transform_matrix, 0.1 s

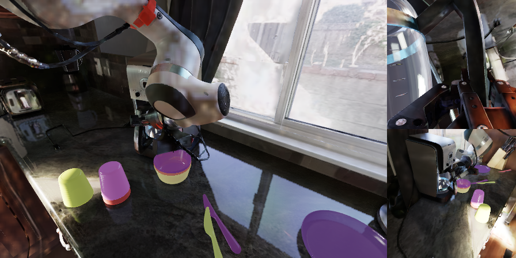R 581 163 153, -9 90 -43, -95 5 30, 21. Camera 285 -338 426, 67 57 -47, 65 -76 1
matrix: -0.289 -0.953 -0.086 0.581 -0.433 0.050 0.900 0.163 -0.854 0.297 -0.427 0.153; gripper: 0.021

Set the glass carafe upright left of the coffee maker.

matrix: -0.302 -0.946 -0.114 0.556 -0.444 0.034 0.895 0.150 -0.844 0.321 -0.431 0.162; gripper: 0.000
